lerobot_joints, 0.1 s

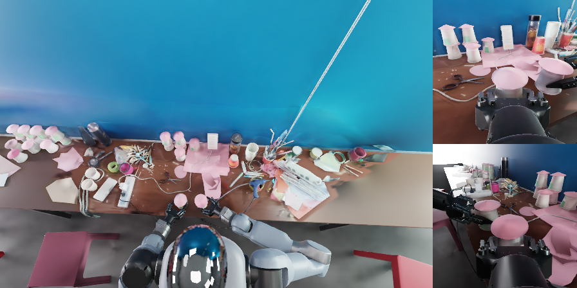R joints -48 39 -35 121 32 -15 7, 317 60 65, 45 76 -46, 86 -51 1, 61. L joints 114 -70 -34 -129 -10 11 10, 316 175 61, 83 -31 -46, -35 -94 0, 62. Camera 46 -36 1277, 48 1 -88, 4 -100 1
{"right_j1.pos": -48.5, "right_j2.pos": 39.2, "right_j3.pos": -35.0, "right_j4.pos": 121.5, "right_j5.pos": 31.6, "right_j6.pos": -15.0, "right_j7.pos": 6.8, "right_grip.pos": 59, "left_j1.pos": 113.6, "left_j2.pos": -70.1, "left_j3.pos": -33.8, "left_j4.pos": -129.2, "left_j5.pos": -10.5, "left_j6.pos": 10.5, "left_j7.pos": 9.6, "left_grip.pos": 60}

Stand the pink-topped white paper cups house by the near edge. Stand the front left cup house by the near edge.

{"right_j1.pos": -51.4, "right_j2.pos": 39.8, "right_j3.pos": -35.7, "right_j4.pos": 119.6, "right_j5.pos": 29.0, "right_j6.pos": -12.7, "right_j7.pos": 6.8, "right_grip.pos": 57, "left_j1.pos": 115.0, "left_j2.pos": -70.7, "left_j3.pos": -32.4, "left_j4.pos": -126.4, "left_j5.pos": -9.2, "left_j6.pos": 6.8, "left_j7.pos": 9.3, "left_grip.pos": 58}
